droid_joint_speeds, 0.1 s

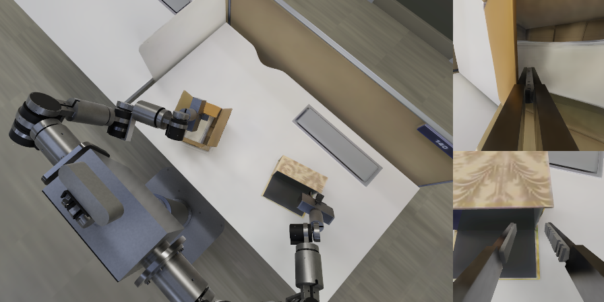R joints 154 -47 -6 75 56 -30 -145, 567 -455 108, 55 18 -81, 29 -96 -1, 36. L joints -117 -103 155 -78 5 97 3, 475 191 127, 40 12 -91, -83 -37 -42, 0. Camera 216 -236 1354, 17 17 -97, 71 -71 0

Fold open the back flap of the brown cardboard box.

[0.13, 0.43, 0.27, 1.13, -0.15, -0.76, 0.39, 0.55, -0.50, -0.20, -0.35, 0.39, -0.45, 0.19, 0.36, 1.00]
